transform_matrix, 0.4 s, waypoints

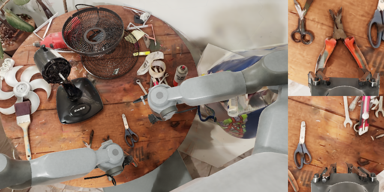R 347 -143 99, 1 0 -100, 1 -100 0, 26. L 251 88 13, 0 0 -100, 0 -100 0, 84. Camera 135 22 1075, 34 -15 -93, -41 -91 0
right matrix: 1.000 0.006 0.006 0.347 0.006 -1.000 -0.003 -0.143 0.006 0.003 -1.000 0.099; gripper: 0.026
left matrix: 1.000 -0.003 0.002 0.251 -0.003 -1.000 -0.001 0.088 0.002 0.001 -1.000 0.013; gripper: 0.084

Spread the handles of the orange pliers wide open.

right gripper: 0.025
left matrix: 1.000 -0.004 0.000 0.251 -0.004 -1.000 -0.002 0.088 0.000 0.002 -1.000 0.013; gripper: 0.089
